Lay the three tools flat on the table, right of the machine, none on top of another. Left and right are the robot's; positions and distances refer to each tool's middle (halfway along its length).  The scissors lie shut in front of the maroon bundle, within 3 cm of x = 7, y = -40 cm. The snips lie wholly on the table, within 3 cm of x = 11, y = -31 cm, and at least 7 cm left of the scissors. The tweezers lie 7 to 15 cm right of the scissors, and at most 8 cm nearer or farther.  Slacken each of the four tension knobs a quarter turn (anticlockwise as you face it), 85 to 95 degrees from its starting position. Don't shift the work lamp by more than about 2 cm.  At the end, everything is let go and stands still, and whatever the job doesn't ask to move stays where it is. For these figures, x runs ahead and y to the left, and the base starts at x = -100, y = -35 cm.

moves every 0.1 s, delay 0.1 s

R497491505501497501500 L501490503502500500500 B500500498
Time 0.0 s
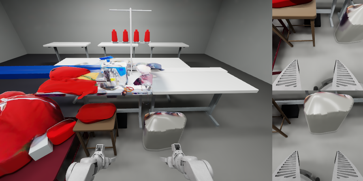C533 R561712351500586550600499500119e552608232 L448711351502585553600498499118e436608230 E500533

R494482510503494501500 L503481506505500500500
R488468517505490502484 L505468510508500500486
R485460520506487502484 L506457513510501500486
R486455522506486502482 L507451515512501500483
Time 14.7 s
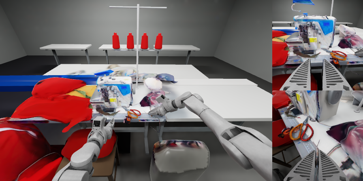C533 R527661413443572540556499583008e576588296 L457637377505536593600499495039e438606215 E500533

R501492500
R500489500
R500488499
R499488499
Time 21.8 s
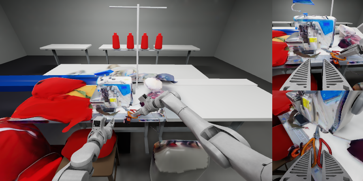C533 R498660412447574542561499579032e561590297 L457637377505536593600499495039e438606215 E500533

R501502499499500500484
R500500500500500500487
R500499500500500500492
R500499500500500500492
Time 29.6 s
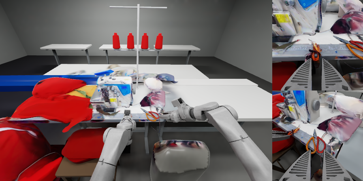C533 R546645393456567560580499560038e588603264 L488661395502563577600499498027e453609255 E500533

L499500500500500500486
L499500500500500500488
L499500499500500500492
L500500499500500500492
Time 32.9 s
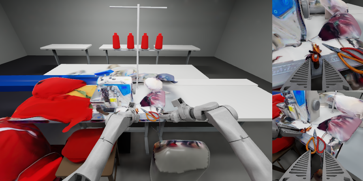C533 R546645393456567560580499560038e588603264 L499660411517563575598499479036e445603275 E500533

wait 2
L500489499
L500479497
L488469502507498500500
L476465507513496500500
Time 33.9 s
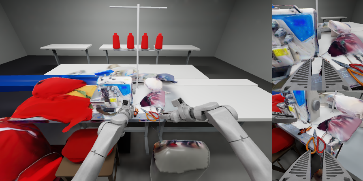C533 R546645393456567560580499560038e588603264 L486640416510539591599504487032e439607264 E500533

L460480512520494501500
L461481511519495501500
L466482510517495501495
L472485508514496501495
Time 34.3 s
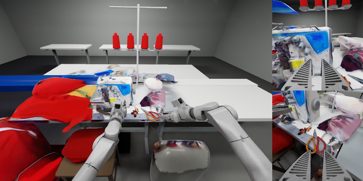C533 R546645393456567560580499560038e588603264 L472631420503512599600507496029e434607259 E500533

L481488507510497500500
L486490505507498500500
L493494503503499501500
L496497501
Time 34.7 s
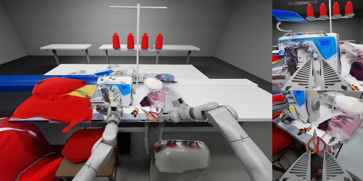C533 R546645393456567560580499560038e588603264 L466628422500499600600508500025e434607261 E500533

L497498501
L497499500
L497499500
L497499500
L498499500
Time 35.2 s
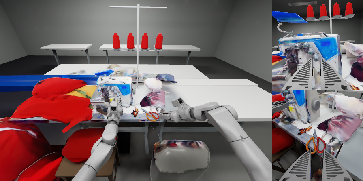C533 R546645393456567560580499560038e588603264 L465627423499499600600508501025e433607261 E500533

hold
hold
hold
L499501502
L499501504
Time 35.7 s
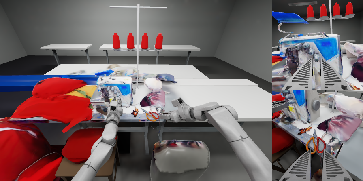C533 R546645393456567560580499560038e588603264 L465627423499499600600509501025e433607261 E500533

L499500505
L500498504
L501498503
L501498504
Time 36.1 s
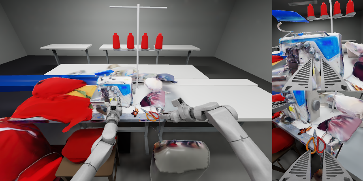C533 R546645393456567560580499560038e588603264 L464628424499500600600509501025e433606262 E500533

L501498504
L502497504
L502497504
L502498504
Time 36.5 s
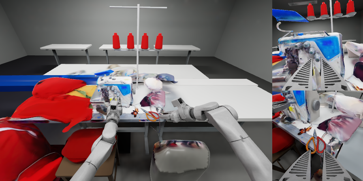C533 R546645393456567560580499560038e588603264 L464628425499500600600509501025e434606264 E500533

L501498503
L502498503
L502498503
L502498503
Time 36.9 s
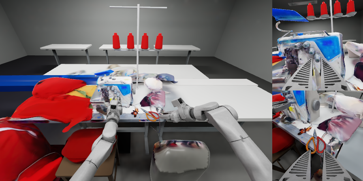C533 R546645393456567560580499560038e588603264 L464628426499499600600510501025e434606265 E500533

L502497504
L502497504
L502498502
L501498502
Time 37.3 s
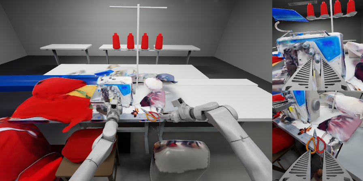C533 R546645393456567560580499560038e588603264 L464628427499499600600510501025e434605266 E500533

L501498502
L501498502501500499495
L501498501501500498495
L502498501500500499490
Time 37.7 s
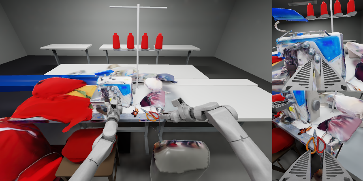C533 R546645393456567560580499560038e588603264 L464628428499499600600509501021e434605266 E500533

L501498501500500499490
L500498501500500499492
L500498500500500499493
L500498500500500499495
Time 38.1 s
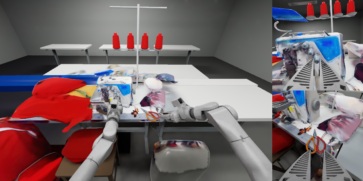C533 R546645393456567560580499560038e588603264 L464628428499499600600509501016e434605266 E500533

L500498501501500499505
L500498501501500494500
L500498500500500489500
L500498500500500478500
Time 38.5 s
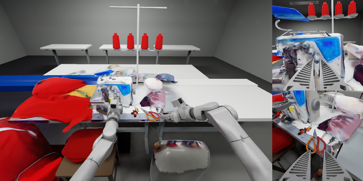C533 R546645393456567560580499560038e588603264 L464628428499499600600503501016e435606266 E500533

L499499500501500469500
L499498500501499463500
L499498500501499458500
L499499500501499457500
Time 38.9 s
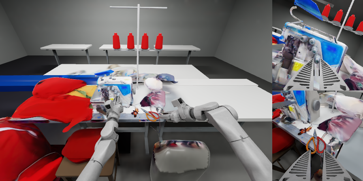C533 R546645393456567560580499560038e588603264 L464628428500499600590457500016e441607264 E500533

L498499500501499458500
L499499500500499460500
L499499500500499461500
L499499500500499465500
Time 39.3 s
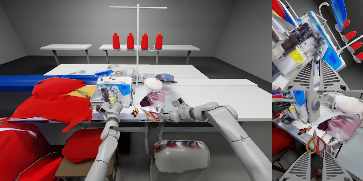C533 R546645393456567560580499560038e588603264 L464628428498498600549413500016e449608262 E500533

L499500500500499469500e502500499
L500500500500500477500e495500501
L500500501500501486500
L502500501500501493500
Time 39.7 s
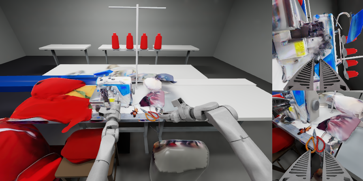C533 R546645393456567560580499560038e588603264 L463628428497499600511401499016e451608261 E500533

L503500500
L503500500 B502501505
L504500501 B502501507
L506500501 B502501509
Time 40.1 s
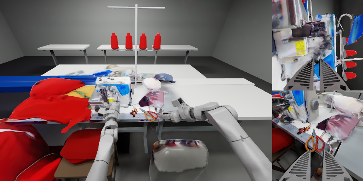C533 R547645393456567560580499560038e588603264 L462628428496499600508400499016e451608260 E500533

L508500501 B502501511
L510500501 B503501512
L511500501 B503501513
L512500501 B503501514
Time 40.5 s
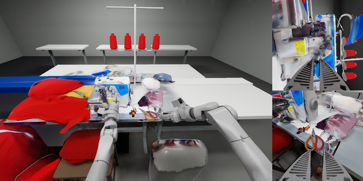C533 R546645393456567560580499560038e588603264 L461628428495499600508400499016e451608260 E500533

L512500501 B503501514
L512500501 B503501514
L512500501 B503501514
L512500501 B503501515
L513500501500502500514 B504501515
L513500500500502500509 B504501515
L510501496500502500505 B504501516
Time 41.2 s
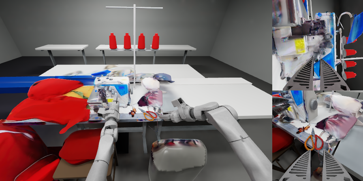C533 R547645393456567560580499560038e588603264 L462628428496499600507400499022e451608260 E500533

L505502492e490502495 B503501517
L502501488500500505500e486502491 B503501514
L493502485499499510500 B502501508
L494500488499499524500
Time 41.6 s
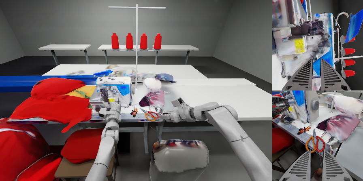C533 R546645393456567560580499560038e588603264 L464627425497498600511401499025e448609259 E500533

L495498492500499536500
L492495497500499545500
L491494499500499552500
L491490500501500553500
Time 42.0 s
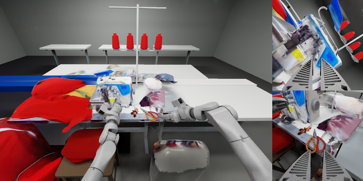C533 R546645393456567560580499560038e588603264 L464626422498499600563422501025e440608258 E500533

L491489501501500553500
L493492504500500547500
L494493506500500542500
L497494507500500530500
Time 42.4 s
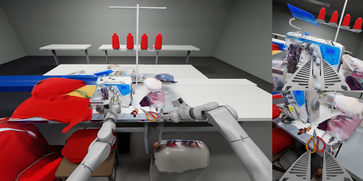C533 R546645393456567560580499560038e588603264 L461622423499499600599484501025e429605261 E500533

L497496507500500519500e494496507
L500498504500500509500e500499503
hold
L502499501
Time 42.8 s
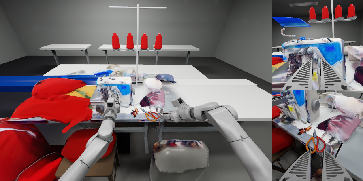C533 R546645393456567560580499560038e588603264 L460621424499499600600508501025e425603264 E500533

hold
hold
hold
L499500502
L498500503
